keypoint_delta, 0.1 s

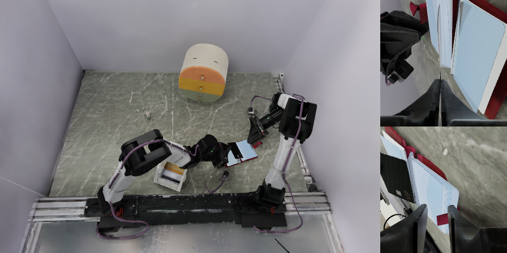R 326 913 475, -74 62 -28, 58 79 21, 24. L 217 894 421, 88 44 18, -41 90 -16, 0. Camera 938, 4 86 51, 100 -4 0

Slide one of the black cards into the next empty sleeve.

R500500500497496499503503501 L503502501502496500499504498
